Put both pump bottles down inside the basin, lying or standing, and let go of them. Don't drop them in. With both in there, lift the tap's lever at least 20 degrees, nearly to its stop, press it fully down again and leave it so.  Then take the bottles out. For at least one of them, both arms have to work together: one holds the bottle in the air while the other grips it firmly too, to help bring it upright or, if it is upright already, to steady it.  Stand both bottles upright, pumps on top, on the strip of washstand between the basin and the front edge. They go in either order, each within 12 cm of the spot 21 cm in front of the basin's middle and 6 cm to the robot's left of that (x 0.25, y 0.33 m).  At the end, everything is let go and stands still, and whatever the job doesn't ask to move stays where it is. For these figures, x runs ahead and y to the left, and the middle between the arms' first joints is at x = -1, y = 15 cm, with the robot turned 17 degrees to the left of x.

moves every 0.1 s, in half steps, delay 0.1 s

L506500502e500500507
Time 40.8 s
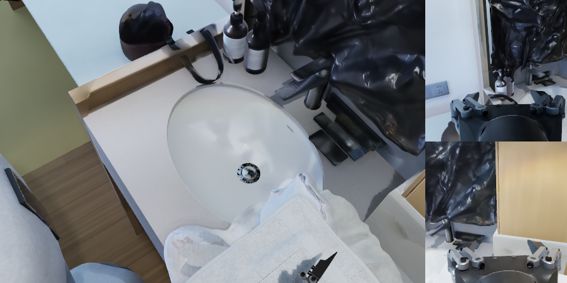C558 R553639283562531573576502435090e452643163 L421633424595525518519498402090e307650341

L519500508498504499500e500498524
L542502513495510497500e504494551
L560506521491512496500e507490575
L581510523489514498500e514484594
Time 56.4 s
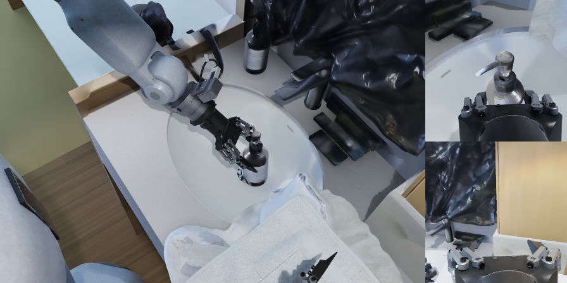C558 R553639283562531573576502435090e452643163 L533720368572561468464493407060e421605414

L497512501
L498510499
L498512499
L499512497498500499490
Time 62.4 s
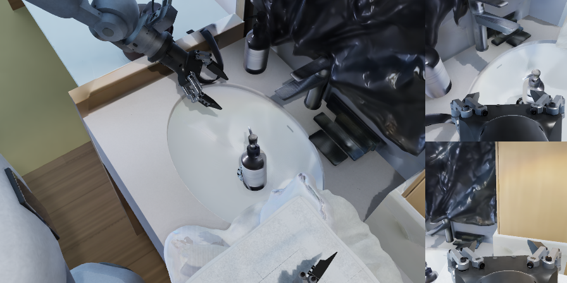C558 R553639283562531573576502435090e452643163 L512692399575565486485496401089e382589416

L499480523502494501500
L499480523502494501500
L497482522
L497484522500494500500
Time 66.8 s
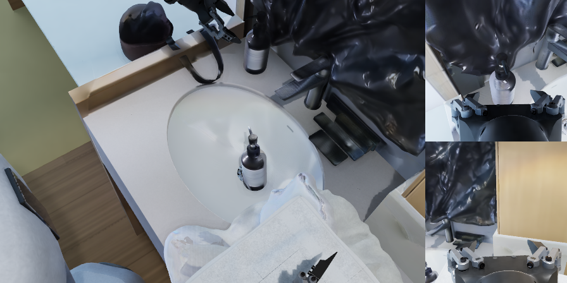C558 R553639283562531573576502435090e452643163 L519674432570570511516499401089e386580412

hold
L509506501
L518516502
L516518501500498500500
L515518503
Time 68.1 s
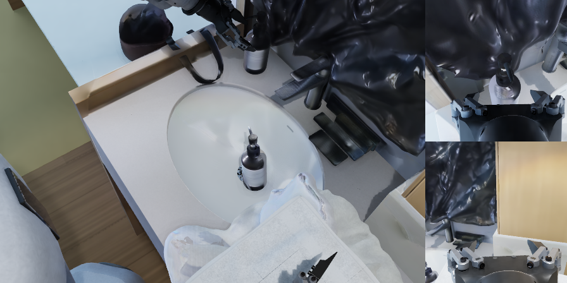C558 R553639283562531573576502435090e452643163 L529683434570570512517500401089e399583413

L522522500
L521522502
L519520503500498500500
L518516502
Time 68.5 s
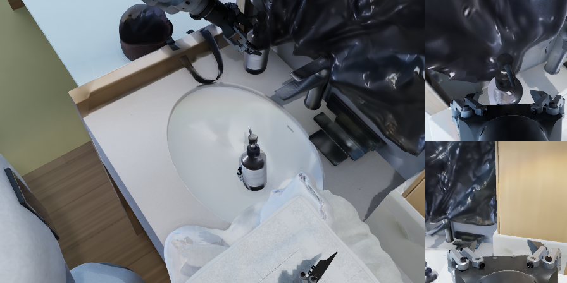C558 R553639283562531573576502435090e452643163 L533687434570570512517499402089e403585413

L514514500
L511510502500500500460
L507508500500500500460
L506502499501500498460
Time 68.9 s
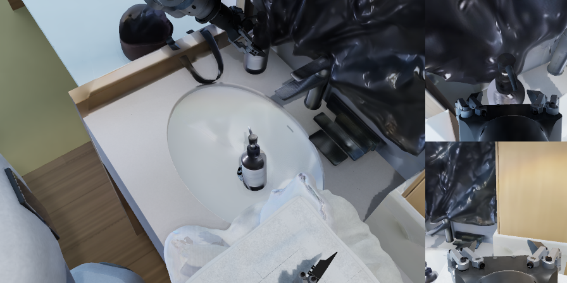C558 R553639283562531573576502435090e452643163 L535689435570570512518500402060e406586413

L503502499500500500460
L499502497500500500460
L499502497500500500460
L498494496
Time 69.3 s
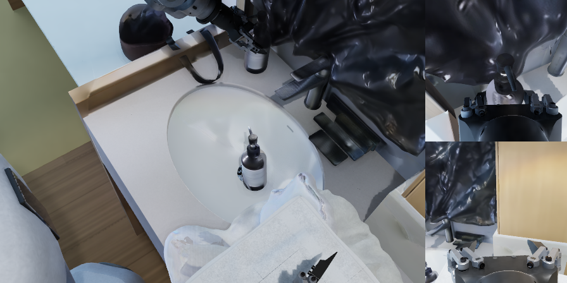C558 R553639283562531573576502435090e452643163 L535689435571570513518500402060e406586413

L497486493
L498478489
L499470487501502498490
L497470483
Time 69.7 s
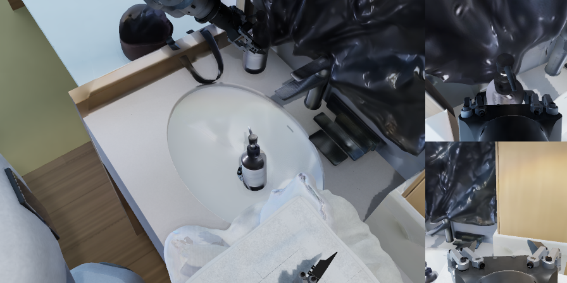C558 R553639283562531573576502435090e452643163 L534686433570570512517500402060e405585412

L497470483501504498490
L499478490
L499480487
L496480481500504500490
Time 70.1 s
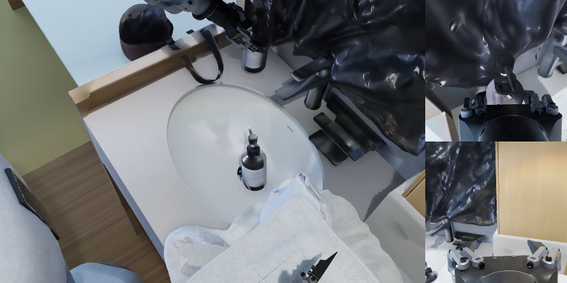C558 R553639283562531573576502435090e452643163 L533683430570570511516500401060e402582412

L497478476
L497476479501504498490
L497478479501504498490
L496478481501504498490
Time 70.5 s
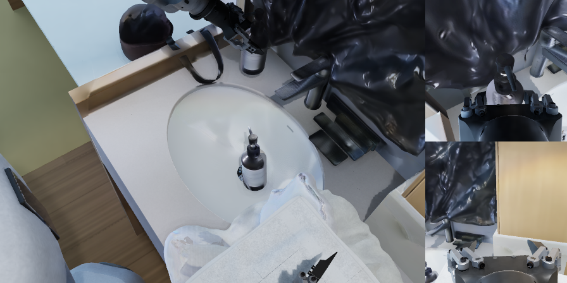C558 R553639283562531573576502435090e452643163 L532679425570570509513500401060e400580411

L496478481501504498490
L498486489
L502492497
L502494501
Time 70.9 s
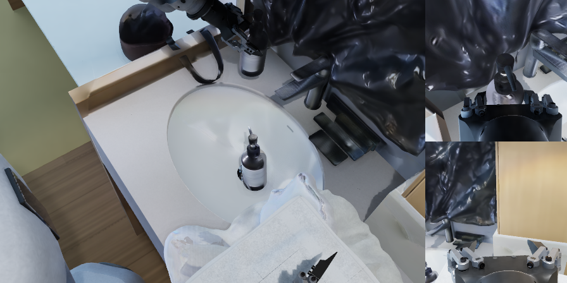C558 R553639283562531573576502435090e452643163 L531677422571570507511500401060e398579411

L502494501
L502494501
L503494502
L503496502
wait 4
R500500507 L495500489500504500490
R497502515 L488502478500508500490
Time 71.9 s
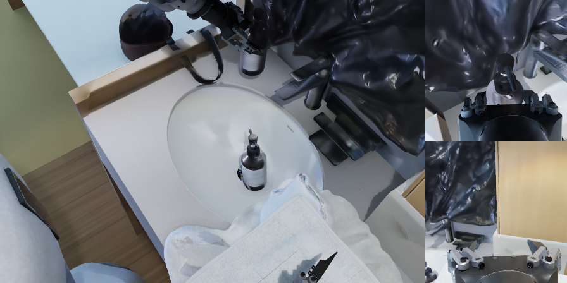C558 R553639283562531572576502435090e452642163 L532676422571570507510500400060e398579411

R495502518e508462491 L486506474498508499490
R495502518e508454491 L486508474497506501490
R496506517 L485506473499506502490
R495504518 L484506470500508500490
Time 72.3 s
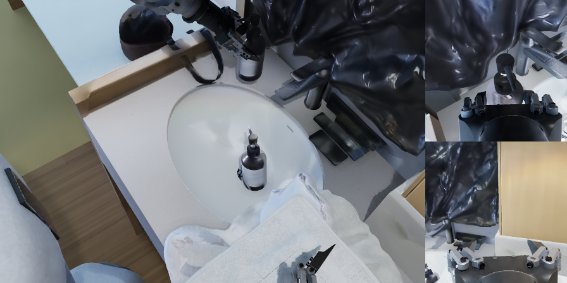C558 R552639287562531572576502435090e454637162 L529677417572570503505500400060e396579411

R495502521 L483506472500508500490
R495504521e515466496 L483508472499508502490
R494504520e515462496 L484506470497508501490
R495506518 L483506472497508501490
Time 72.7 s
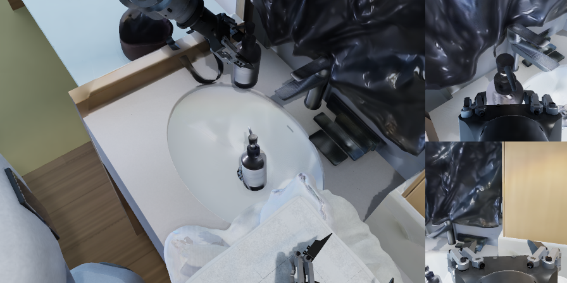C558 R552640290562530572576502435090e458634162 L526678411572570499499500400060e393579411

R496502514 L487506479
R497502515 L488504478500504500490
R498502518 L486506474500506500490
R494504520500498500500e519478501 L484508470499508502490
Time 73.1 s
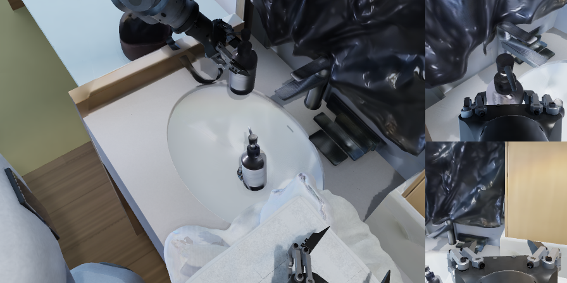C558 R552640293562531572576502435090e461631162 L524678406572569496495500400060e391579411

R494504520e517476500 L483506472499508502490
R495504518 L485506473500508500490
R494502520 L485508473500508500490
R495502521 L484508470497508501490
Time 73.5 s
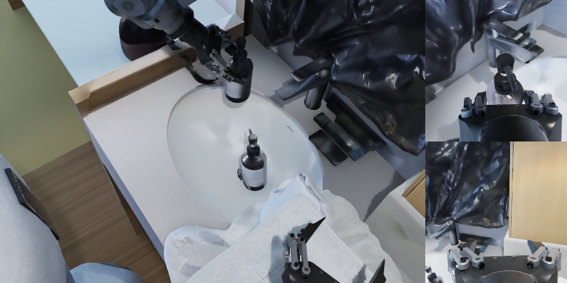C558 R551640297562530573576501435090e465628163 L521679401571570492489501401060e390579411

R495504521 L484506470497508501490
R495504521499498502500 L486512474499508502490
R494506523 L490520476499508502490
R494504523 L491526477499508502490
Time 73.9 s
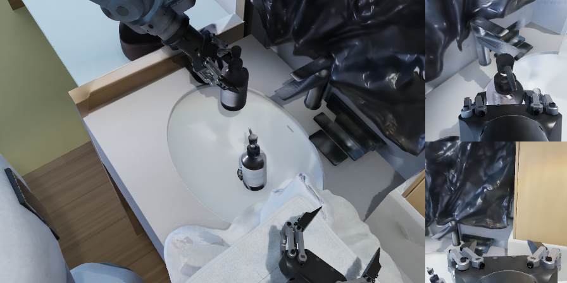C558 R551641301561531573576501435090e470627164 L519681396571569488483500401060e389579411

R494504523 L490528476499508502490
R493504524 L490526476499506502490
R493506524 L490526476499506502490
R495506518 L491520482
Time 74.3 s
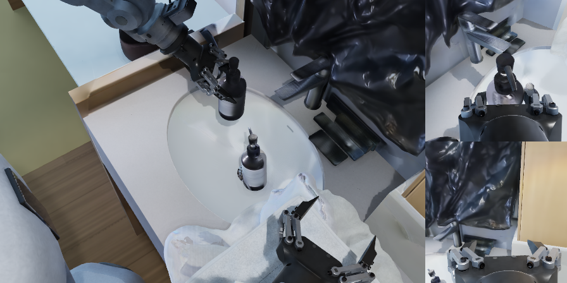C558 R550642305561531573576501435090e475626165 L518685392570570485478500402060e390581412

R496504514 L495522489499504502490
R497504515500498500500 L498528492500506500490
R495504518 L500534493
R498504518 L499536494499504502490
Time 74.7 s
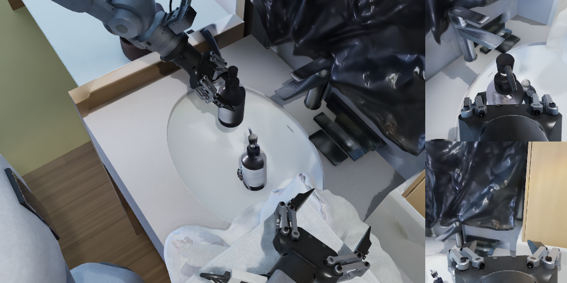C558 R549642308561531573577501436090e480625167 L518690390570569482475500403060e393582413

R497504519 L501534496
R497504519 L501532496499504502490
R495504518 L500532493
R496504517 L502530494499504502490
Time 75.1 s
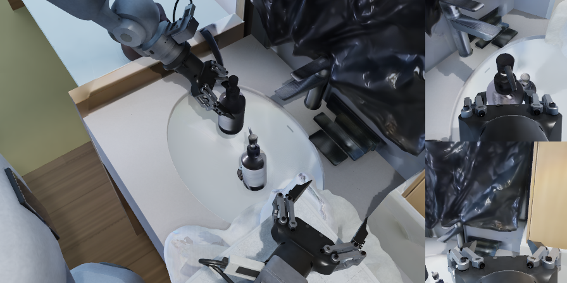C558 R549642312561531573577501436090e484624169 L519696390569570480473500404060e397585414

R495506518 L502530494499504502490
R497506519 L503530495498504499490
R497506519 L503532492500504500490
R497504519 L500534493499504502490
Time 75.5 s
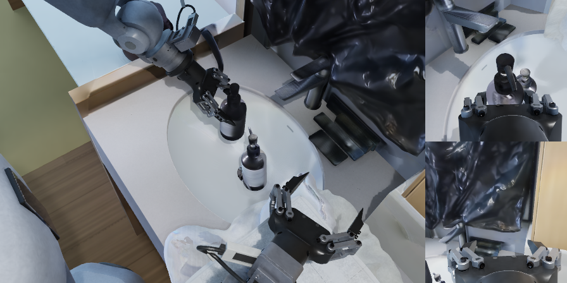C558 R548643316560531574577501436090e489623171 L519702389568570478470500405060e400587414

R498504518 L503530492
R498504518500498500500 L502532494499504502490
R498504518 L503530492
R499504516 L502528494500504500490
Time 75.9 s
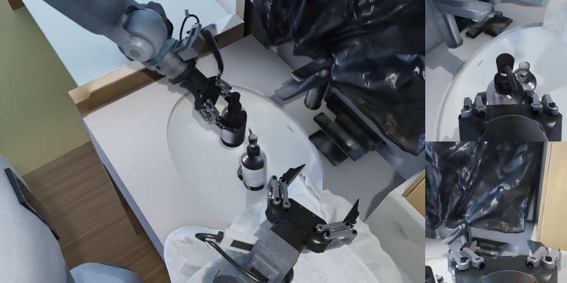C558 R548643319560531574577501437090e494621174 L520707387568570476467499406060e404590415

R498506518 L503528492
R498506521 L503530492
R497506522 L504530491
R497504522 L504530491
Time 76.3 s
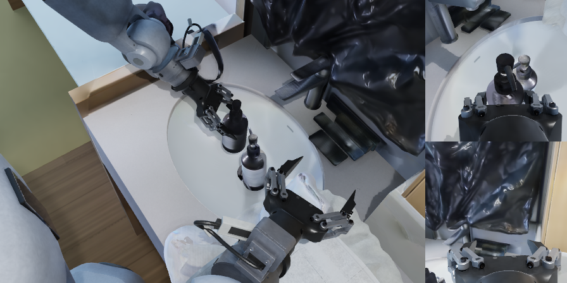C558 R547644323560530574577501437090e499620178 L521713386568570476466500406060e408593415

R497506522 L504530491499502502490
R496506524499498502500 L504532491
R497506515 L502520494e507518504
R499502516 L501516491e505514503
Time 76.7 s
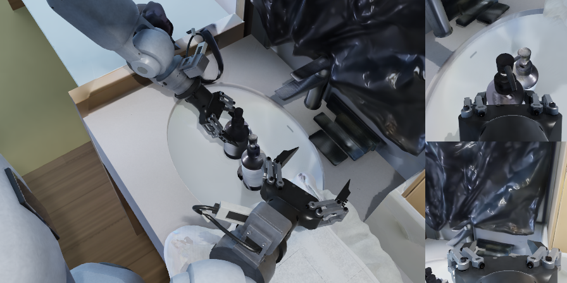C558 R546645328559531574578501438090e504619182 L522718385567570475465500406060e412596415

R499504523 L504516491502500501490
R495504528 L504520486
R495506528 L504518486
R497506527 L505516489
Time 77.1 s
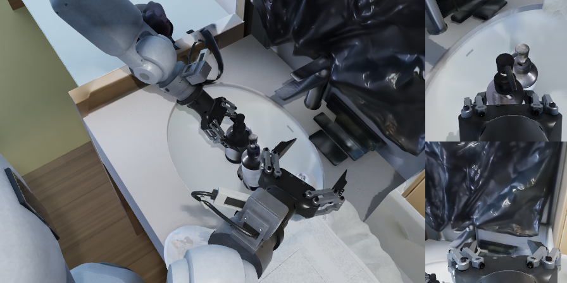C558 R546645333559531574578501437090e510618187 L523721383567570475465501406060e414598415

R497508527 L504514491502500501490
R498508528 L505510489
R495506528 L503508488501500503490
R498506525 L503510488
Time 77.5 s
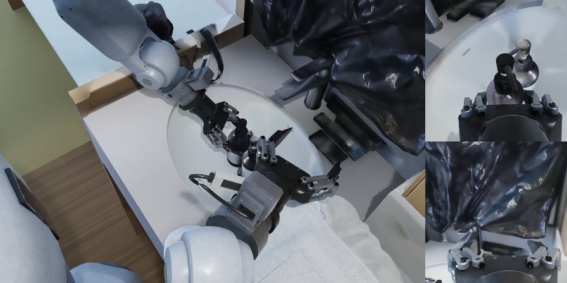C558 R545646338559531574578501437090e515617193 L524723382566571476465502406060e417599414

R497506522500498500500 L504508491501500503490
R499506516 L501508491
R499504516 L500504493
R499502516 L499504494
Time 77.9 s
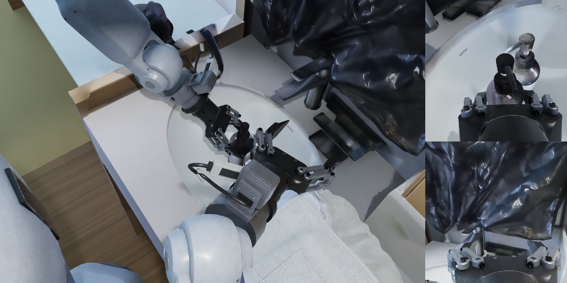C558 R544647342559531575579501438090e518617198 L525724381565572477465502407060e419599414

R499504516 L499504494
R500504514 L500504493502500501490
R499504512 L499504494
R499502512 L498502492
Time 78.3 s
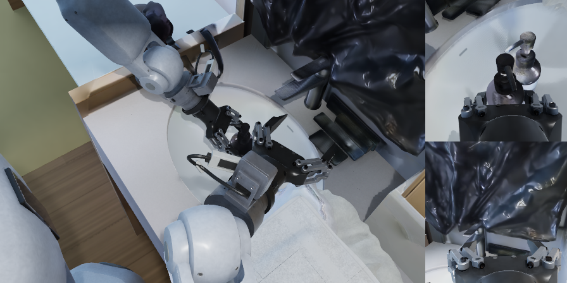C558 R544647345558531575579501438090e521617201 L525725380565572478465503406060e419600413

R499502512 L499502494
R499502509 L499502494
R500502507 L499502494
R499502509 L500504493
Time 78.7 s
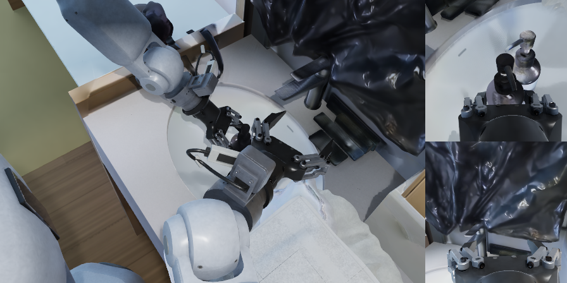C558 R544648347558531575579501438090e522616203 L526725380565572478465503406060e420600413

R501502510 L499504494
R501502510 L498502496
R501502510
R499502509
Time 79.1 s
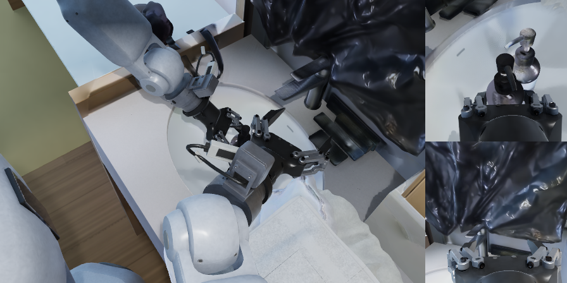C558 R544648349558531575579501438090e523616206 L526725379565572478465503407060e420600413

R499502509
R499502509
R500502507499498502500
R501500503
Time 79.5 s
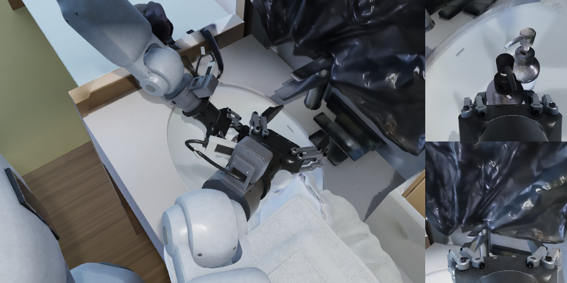C558 R543649351558532575579501439090e524617207 L525725379565572477465503407060e420600413

Re500510500
Re502510501
hold
hold
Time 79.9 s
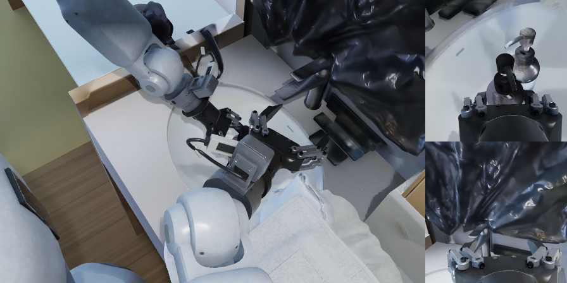C558 R543648351557532575579501439090e524617207 L525725379565572477465503407060e420600413

hold
hold
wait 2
L500500500500500500531
L500500500500500500531
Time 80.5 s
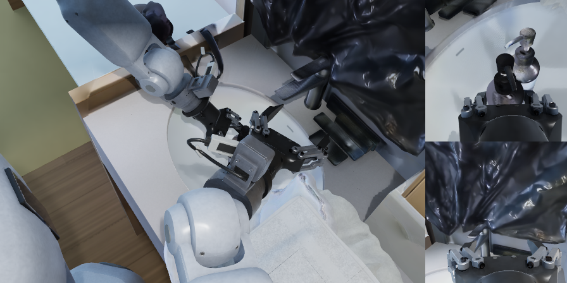C558 R543648351558532575579501439090e524617207 L525725379565572477465503407063e420600413

L500500500500500500526
L499502502501500503509
hold
hold
